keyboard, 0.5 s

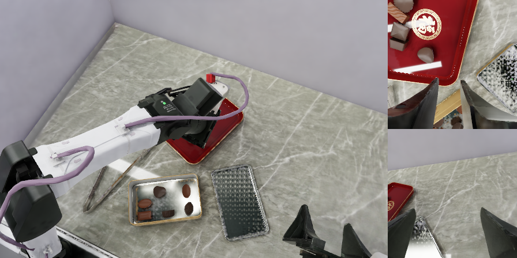R 251 541 42, 37 0 93, 92 18 -36, 89. L 9 660 268, 32 88 35, 84 -10 -54, 32. Camera 773, -1 92 40, 100 1 0

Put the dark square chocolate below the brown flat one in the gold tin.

L> a19 f43 w78 i2 e9 j4 z4
